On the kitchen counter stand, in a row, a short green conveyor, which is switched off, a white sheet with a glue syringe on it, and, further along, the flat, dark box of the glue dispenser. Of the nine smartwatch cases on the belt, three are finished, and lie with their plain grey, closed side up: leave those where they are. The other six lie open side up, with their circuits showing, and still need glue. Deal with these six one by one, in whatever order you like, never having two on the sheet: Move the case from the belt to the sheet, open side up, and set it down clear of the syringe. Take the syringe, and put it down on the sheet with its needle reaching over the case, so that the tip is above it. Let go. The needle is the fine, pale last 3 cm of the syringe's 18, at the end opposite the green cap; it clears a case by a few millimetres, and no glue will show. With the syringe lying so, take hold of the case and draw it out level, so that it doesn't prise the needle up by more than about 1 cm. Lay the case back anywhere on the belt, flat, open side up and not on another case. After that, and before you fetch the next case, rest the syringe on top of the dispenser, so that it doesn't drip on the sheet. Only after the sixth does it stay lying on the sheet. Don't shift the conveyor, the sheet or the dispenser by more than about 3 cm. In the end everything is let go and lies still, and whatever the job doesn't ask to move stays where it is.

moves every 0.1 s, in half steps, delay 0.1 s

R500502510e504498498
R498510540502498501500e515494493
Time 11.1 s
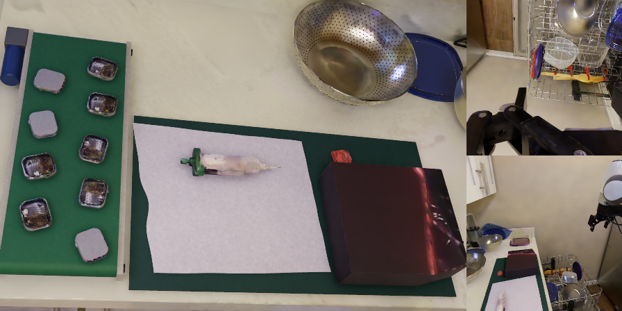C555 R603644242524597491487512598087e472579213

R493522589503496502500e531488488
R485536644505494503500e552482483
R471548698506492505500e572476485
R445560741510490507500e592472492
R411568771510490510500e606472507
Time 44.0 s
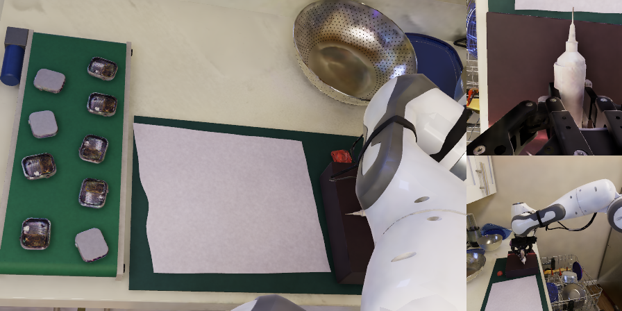C555 R617694356501600500486500599027e544601262

R543522516500512503490
R521520515499508502490
R509518511499506502490
R500514510499506502490
R497510508499506502490
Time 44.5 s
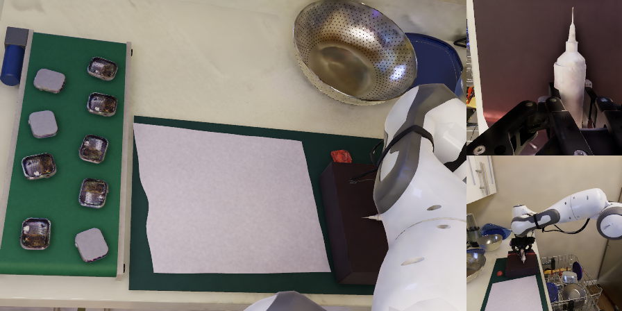C555 R625698357501600500490500599027e549609265

R497504508
R495504506
R495504506
R494504505
R495504504
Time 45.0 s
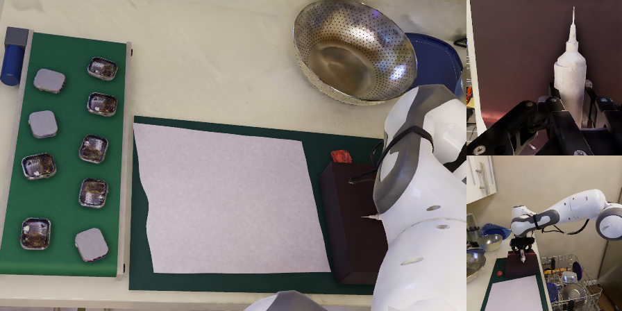C555 R625699357501600500490500599027e549609265

R495504504
R495504504
R495504504
R496504502
R497504500
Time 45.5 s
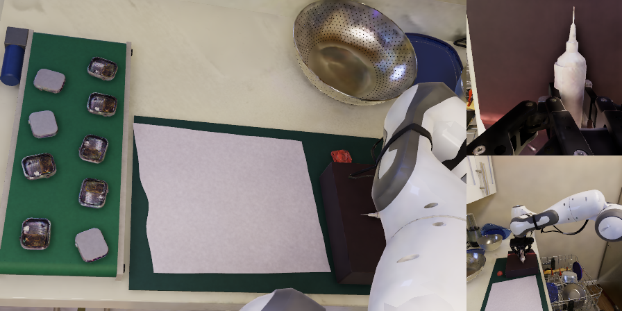C555 R625699358500600500492500600027e549610266

R498504499
hold
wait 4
R498498499500500500540
R500494500500500500540
R488486499500500500540
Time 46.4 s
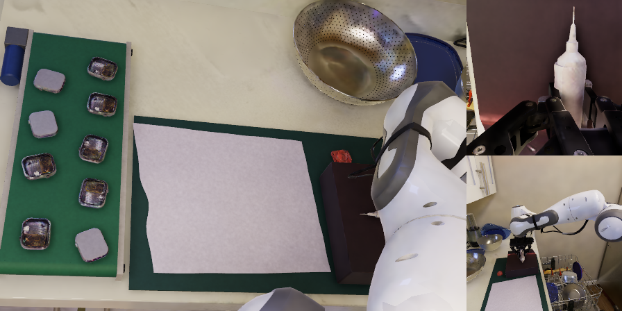C555 R625699358500600500492500600031e549610266

R477474498500500500540
R436470496501502498540
R395468491501502498534
R348468485500504497525
R319470478502504497515
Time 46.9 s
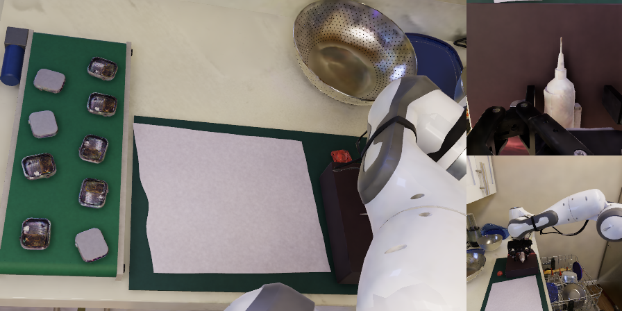C555 R616700361498600499493501600076e546607266

R303472469502506494507
R300476460502506494500
R303480452502506494500
R307482450503508492500
R311484451503508492500
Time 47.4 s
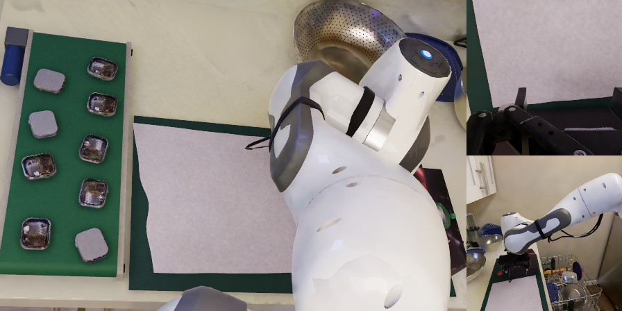C555 R580699362497600498497502600087e531593261

R315484453503508492500
R317484457504506491500
R320484459504506491500
R322484463507506490500
R325486466507506490500
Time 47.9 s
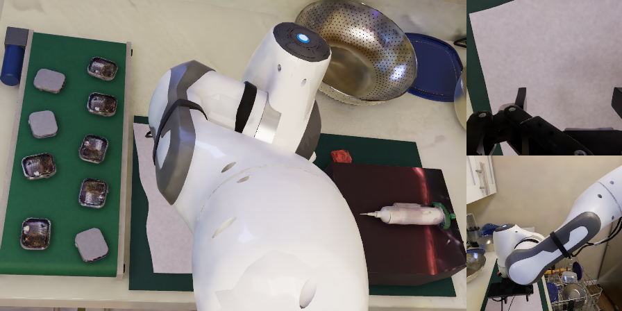C555 R541700359496600497503503600087e519585255

R331488468507506490500
R337488469507504490500
R367492473507502490500
R393494477507502490500
R432498481507500490500
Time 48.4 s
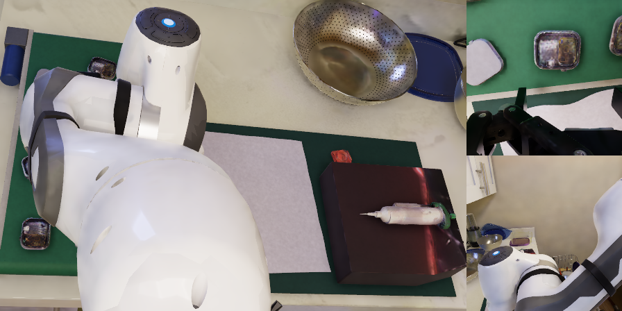C555 R507701357497600497507503600087e510581251

R459500485506500492500
R487502488507498493500
R501506491507498493500
R507502493507498493500
R508500496507498493500
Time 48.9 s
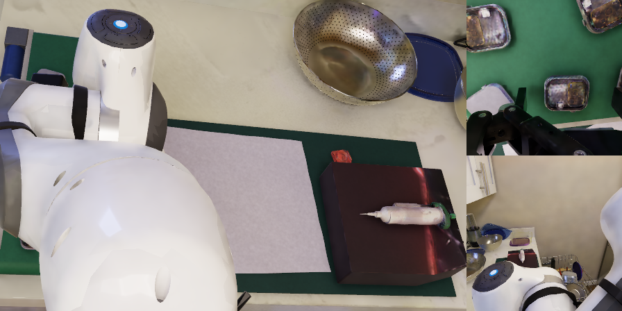C555 R498703355497600497509504600087e508581251

R508496499507498493500
R508494499507496493500
R508494499507496493500
R508494499506496495500
R505492496505498496500
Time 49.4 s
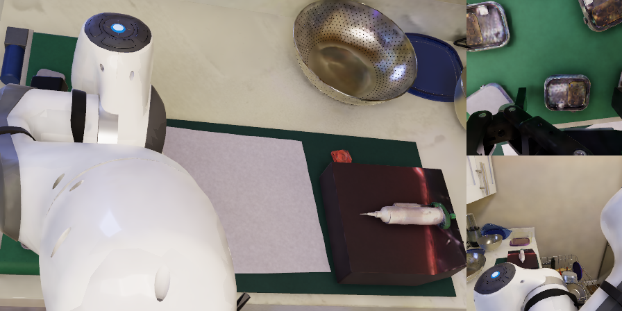C555 R499704355499600498508502600087e508581251

R505492494
R505490494
R505490494
R503492495
R502496497
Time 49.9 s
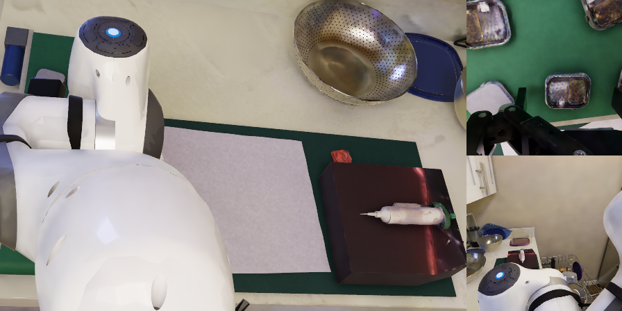C555 R499703355500600500508500600087e508581250

hold
hold
hold
hold
hold
R498502503
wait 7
R498504503500500500460
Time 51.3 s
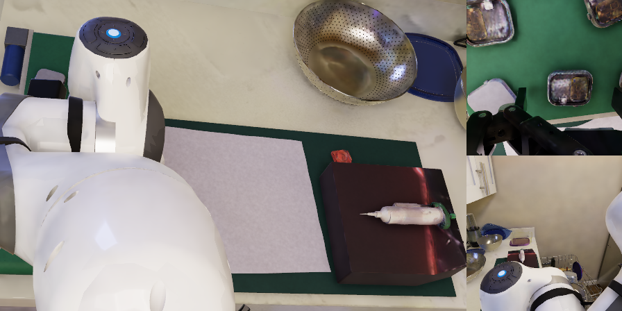C555 R499703354500600500508500600087e508580249

R496506502500500500460
R496506502500500500460
R496504502500500500460
R498502503500500500460
R499502504500500500460
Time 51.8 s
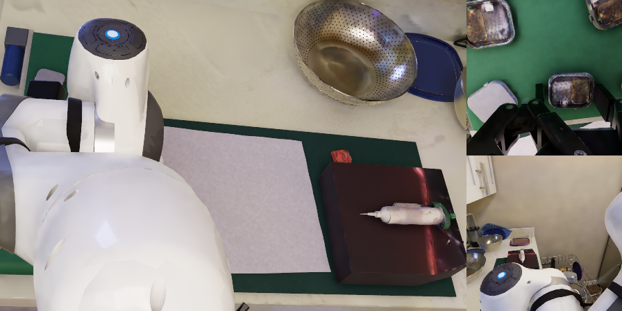C555 R499703354500600499507501600051e508580250

R499500504501500498460
R499500504501500498460
R502486504501500498460
R505470503
R531458508500498500490
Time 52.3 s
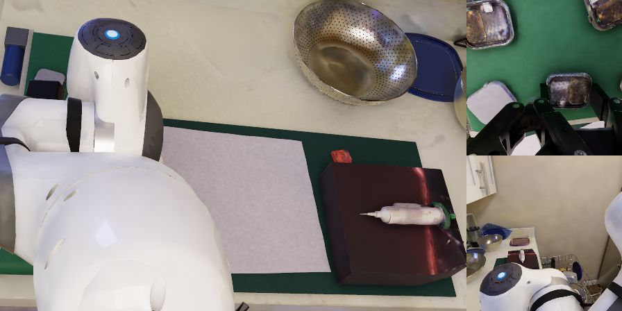C555 R499703355500600500508500600046e508580250

R559450508500496500490
R603466507498490499490
R636484509497484500490
R655510510494478501490
R657530514494476501490
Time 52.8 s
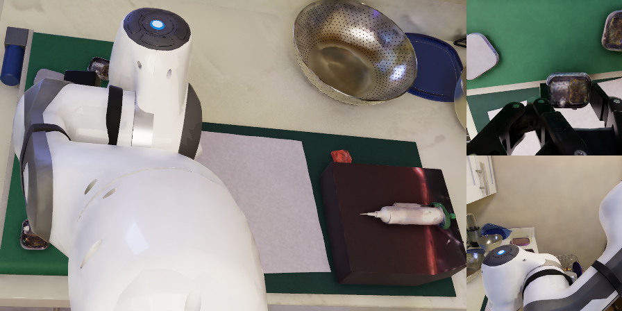C555 R513699358501600502505498600046e510581250

R632544516493478503490
R606552520496480502490
R575552519496484502490
R555548520499486502490
R536540516500490500490
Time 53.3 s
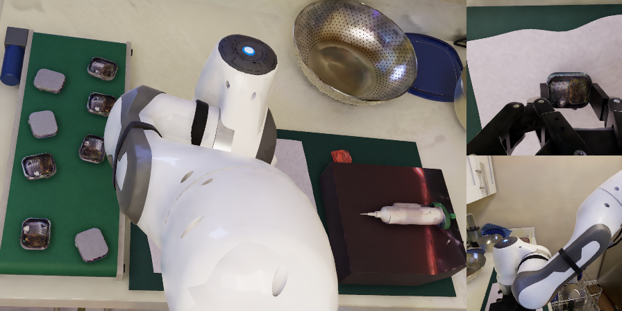C555 R536707360500600500496500600046e518585255

R526532511501492498490
R517524507501492498490
R512518504501492498490
R512512504498494499490
R512510501498494499490
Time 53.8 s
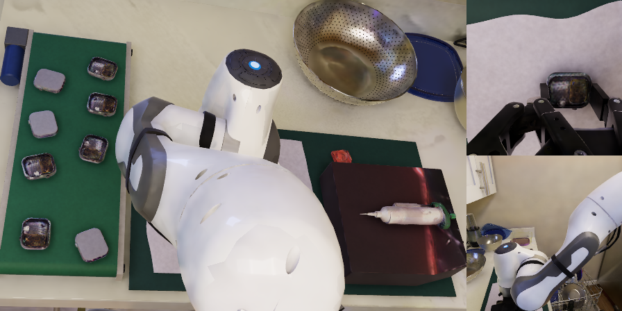C555 R539713362500600500495500600046e520588259

R512504501
R512502501
R512502501
R512502501
R512502501
R512502501
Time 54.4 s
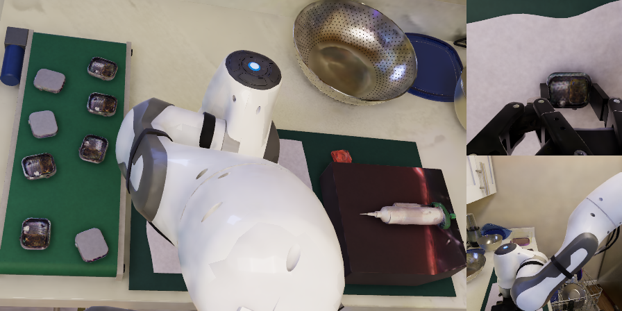C555 R539714362500600500494500600046e521588260

R507502500
R506502499
hold
hold
hold
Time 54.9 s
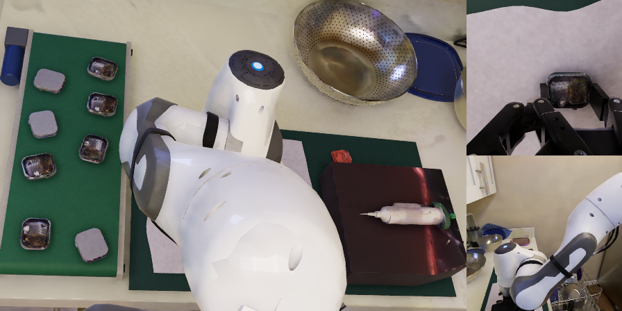C555 R540714362500600500492500600046e521588260

hold
R501498498500500500540
R500494500500500500540
R510484500500500500540
R517472500500500500534
R553458498502500501525
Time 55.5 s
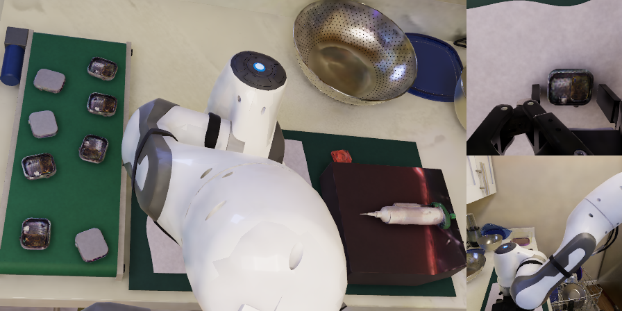C555 R542714362501600500492500600066e521589260

R582450495502500501516
R622444491500500503507
R643442489
R652442491
R650446497501502506500
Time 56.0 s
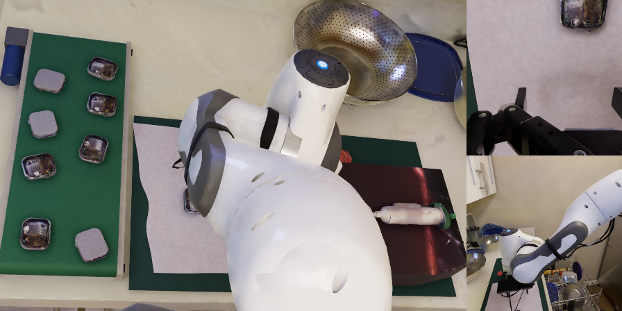C555 R563707360503600499491501600087e526589259

R648452503503502507500
R647454507503500507500
R648456510504500508500
R648456513504500508500
R644458515504500508500
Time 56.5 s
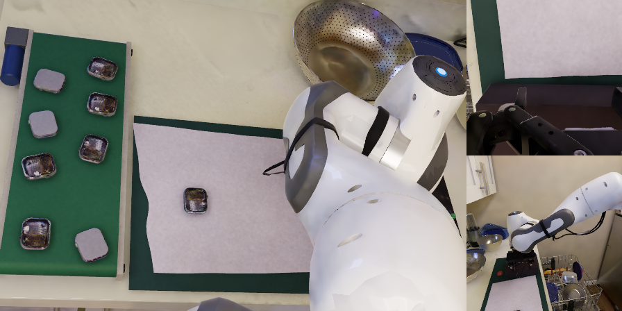C555 R596699357504600498491502600087e535594260

R640460517504500508500
R615470521504500508500
R596476524504500508500
R565488527505500506500
R542494528507500507500
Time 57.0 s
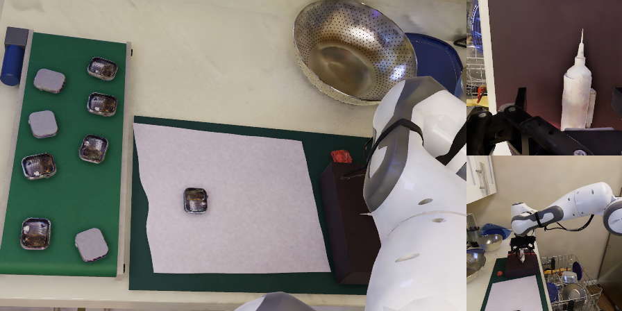C555 R622694355503600497491503600087e546604263

R519500526507500507500
R504502522507502507500
R494496518507502507500
R491490516505502506500
R490484515505502506500
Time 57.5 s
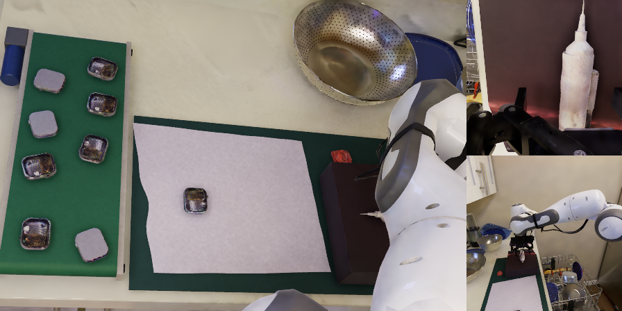C555 R627697356503600497491503600087e550610266

R488482513506502505500
R488482513506502505500
R486484512506502505500
R487486511506500505500
R491488506
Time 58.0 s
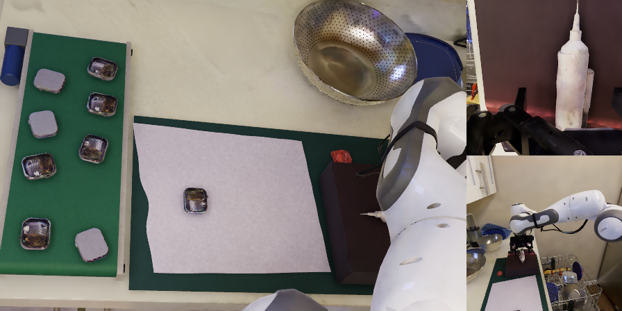C555 R627696358502600499491501600087e550611266

R492492501
R495494497
R496494495
R497496493
R497498493
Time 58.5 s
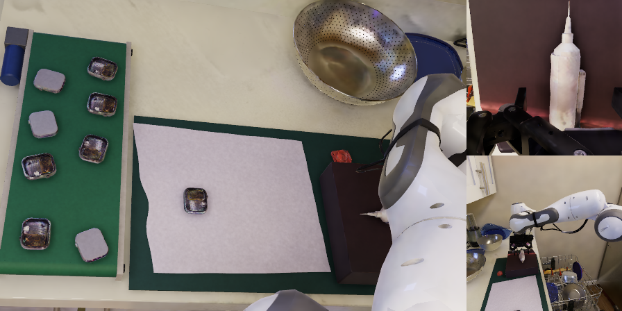C555 R626695359500600501491499600087e550611266

R496500495
R496502495
R495504497
R495502497
hold
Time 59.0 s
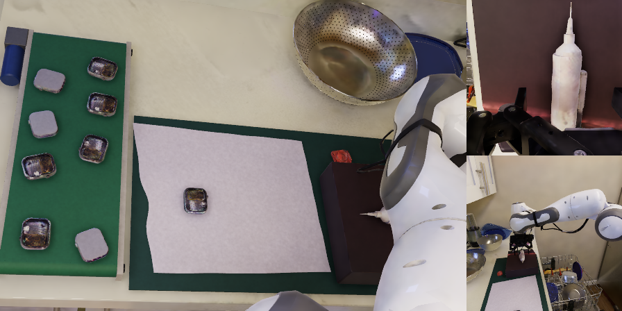C555 R626695358500600500491500600087e550610266

hold
hold
hold
R503502502
R503502502
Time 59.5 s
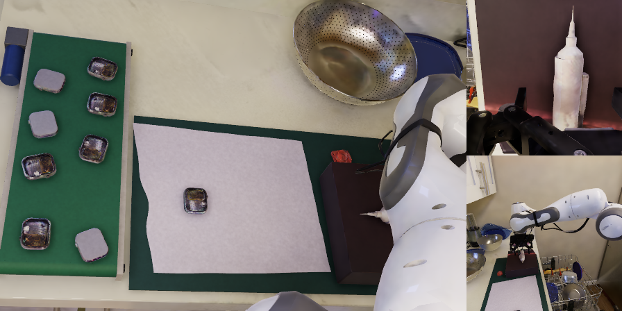C555 R625695358500600500491500600087e550610265

R503502502
R503502502
R503522502500502500460
R503542502500502500460
R505538503500502500460
R506528505501502498460
R508514506501502498460
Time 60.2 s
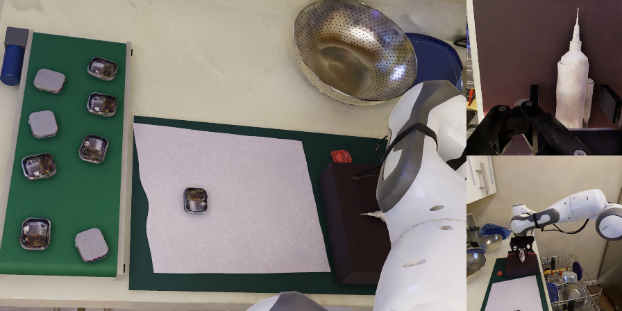C555 R625698357499600500491500600060e550610265

R508506506501502498460
R508504506501502498460
R508504506501502498464
R506504505501502498473
R506504505500502500473
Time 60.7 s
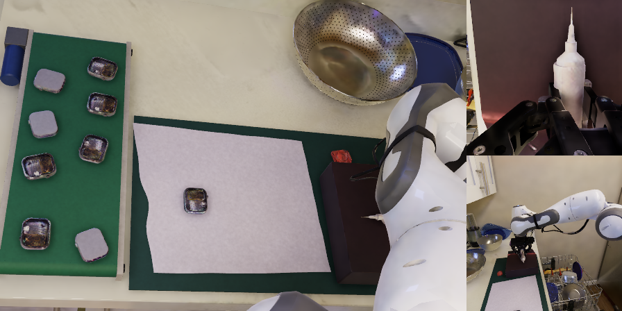C555 R625699357500600500491500600027e550610265

R498488506500502500473
R491472506
R450460511
R407452512
R355458514
R318470510
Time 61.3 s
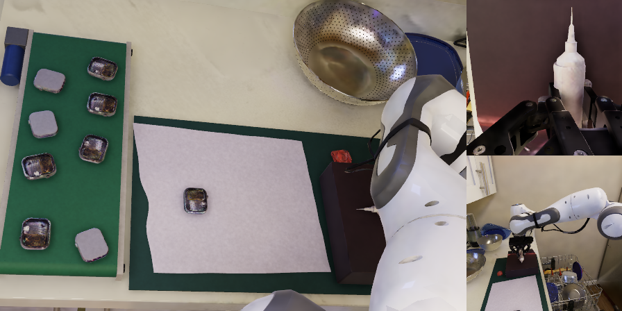C555 R620695360500600501491499600027e547607265

R300482501
R297492492
R303506487
R310516484
R338540482498504496490
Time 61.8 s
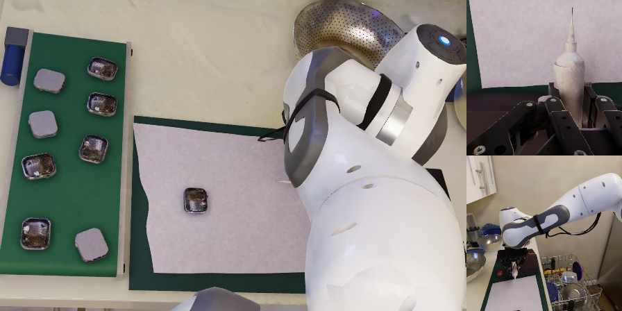C555 R584695367498600501491499600027e534595262

R365558482496502495490
R412566479497502493490
R450568481497502493490
R479554485499502494490
R494542491
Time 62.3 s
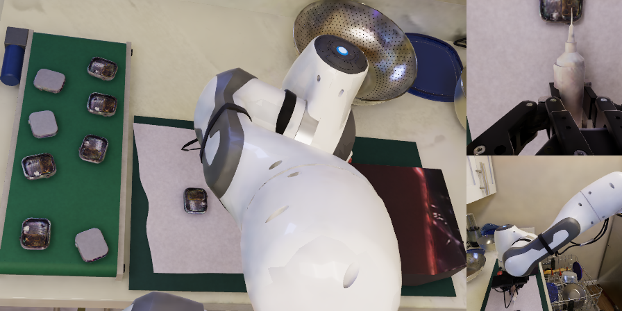C555 R561707365498600500491500600027e527591261

R502532497
R504526501
R506520502
R506514502
R506508502
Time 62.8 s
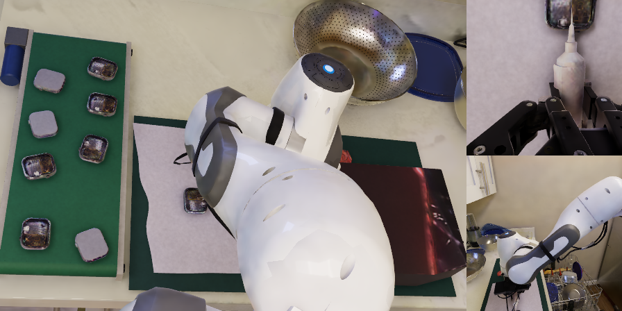C555 R560713364498600500492500600027e528592262

R506504502
R506504502
R506504502
R504502501
hold
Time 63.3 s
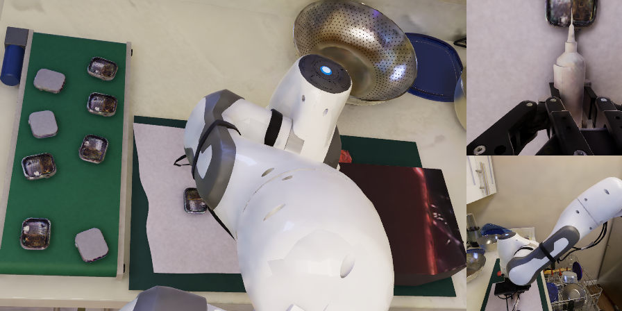C555 R560713364499600500492500600027e528592263

hold
hold
hold
hold
R500498500500500500540
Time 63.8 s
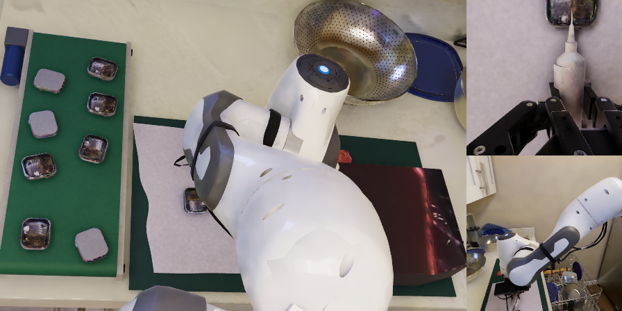C555 R560713364500600500492500600027e528593263

R500494500500500500540
R487496498500500500540
R471496496500500500540
R441498492500500500540
R416500487500500500534
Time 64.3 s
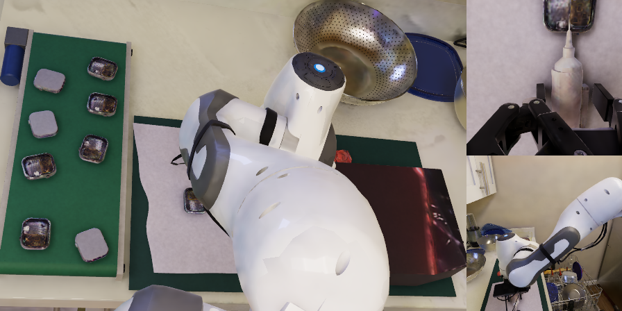C555 R558714365500600500492500600058e527592263

R412498481500500500525
R418492478500500500515
R439488476500500500507
R456486476
R469486478
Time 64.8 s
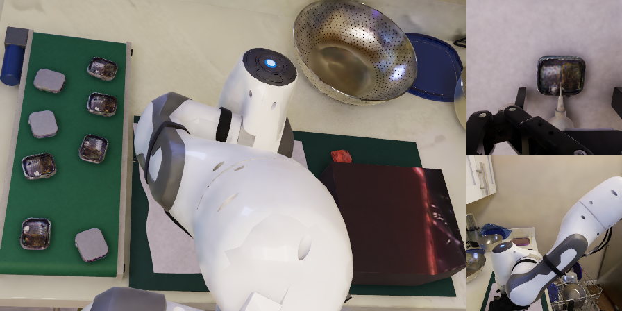C555 R544716365500600499492501600087e523591263

R477486481
R486486482
R490486483
R493486485
R495486487
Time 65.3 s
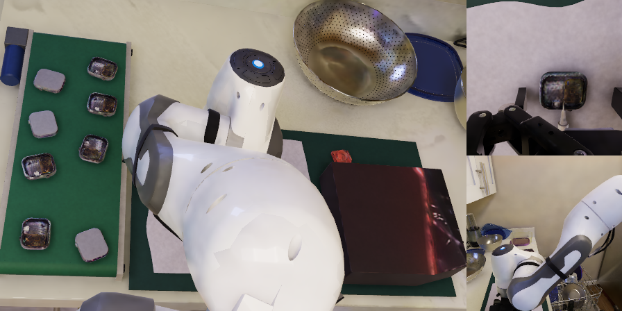C555 R541716364500600499492501600087e521590262

R497486488
R497486488
R497486488
R497490490
R500494493
hold
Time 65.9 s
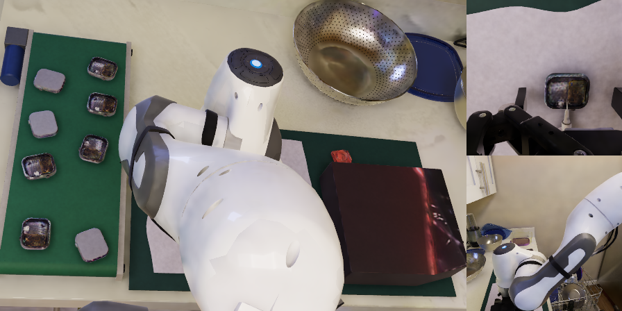C555 R540714362500600500492500600087e521589261

hold
R500504503
R499502504
R499502504
R499502504
R502502504
R500502503
R500502503
R500502503
R500502503
R500502503
R500502503
R500502503
R500502503
R500502503
R500504503500500500460
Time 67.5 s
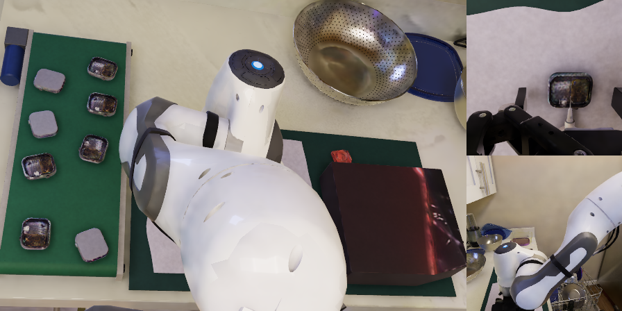C555 R540714362500600500492500600087e521588260

R500506503500502500460
R500504503500502500460
R500502503500502500460
R500500503500502500460
R500500503500502500460
